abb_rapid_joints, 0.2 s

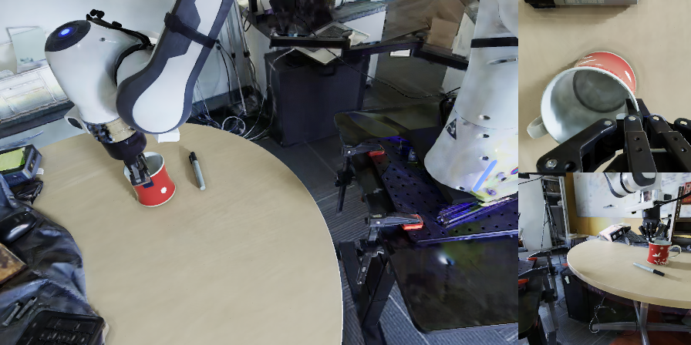R joints -13 41 9 -100 -22 141 -4, 670 -63 82, 4 -13 -99, -25 96 -13, 5. Camera 420 452 576, 1 -71 -71, -99 9 -10
MoveAbsJ [-12.5,40.8,9.5,-100.1,-22.2,140.9,-4.0], vmax, fine, tool0;
g_MoveTo 4.8;

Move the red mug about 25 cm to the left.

MoveAbsJ [-13.1,37.7,10.3,-101.2,-21.3,138.6,-4.9], vmax, fine, tool0;
g_MoveTo 0.0;
